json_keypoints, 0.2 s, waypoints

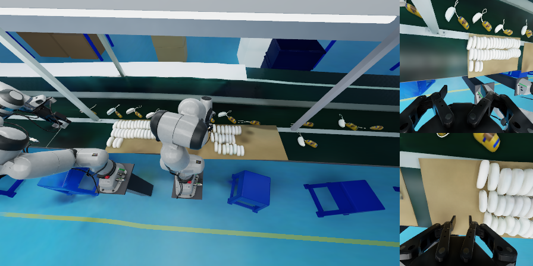R 340 -409 112, -18 1 -98, 7 -100 -2, 39. L 250 579 305, 0 -31 -95, 0 -95 31, 90. Camera -237 -406 1084, 51 3 -86, 6 -100 0
{"right": {"points": [361.9, -409.5, 230.3, 338.2, -379.3, 112.8, 342.5, -438.4, 111.7]}, "left": {"points": [250.4, 615.4, 419.0, 250.4, 526.5, 321.6, 249.9, 630.8, 288.0]}}

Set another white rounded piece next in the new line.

{"right": {"points": [379.4, -474.5, 219.1, 356.5, -445.6, 101.1, 359.5, -505.1, 101.0]}, "left": {"points": [249.0, 615.2, 419.1, 249.9, 526.5, 321.4, 250.2, 631.0, 288.1]}}
